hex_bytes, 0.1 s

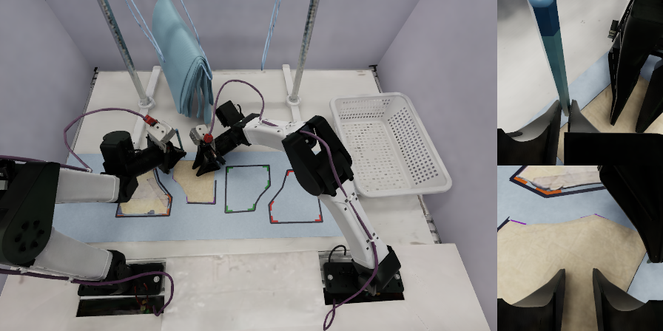R -143 670 317, -82 26 -51, -52 1 85, 24. L -189 638 360, 63 37 68, 74 -3 -67, 7. Camera 692, 2 90 44, 100 -3 0

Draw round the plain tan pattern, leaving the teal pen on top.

800800800800800800BC37E47F98137F480A7F7FFF
